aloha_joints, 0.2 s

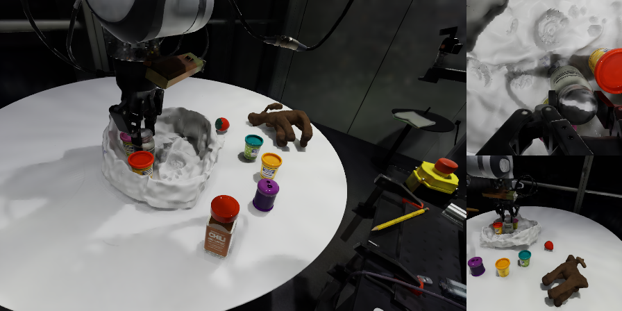R joints 26 48 -8 -83 7 132 -6, 677 243 78, -1 0 -100, -36 93 0, 40. Camera 278 477 366, 45 -68 -58, -77 -63 14
[0.455, 0.839, -0.144, -1.450, 0.126, 2.297, -0.096, 0.48]

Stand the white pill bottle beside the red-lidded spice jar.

[0.472, 0.715, -0.158, -1.553, 0.115, 2.272, -0.094, 0.00]
